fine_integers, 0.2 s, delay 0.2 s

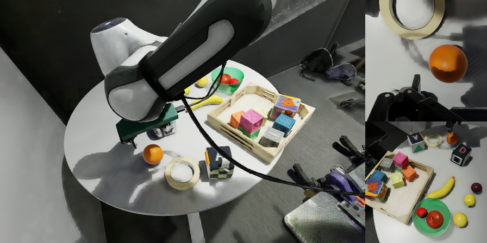R 540 500 107, -1 -1 -100, 2 100 -1, 88. Camera 164 528 547, 65 -25 -72, -44 -89 -9
54012,50032,10677,-365,-31325,101,8820

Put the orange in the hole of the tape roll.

54139,50295,10795,-348,-31343,89,8820
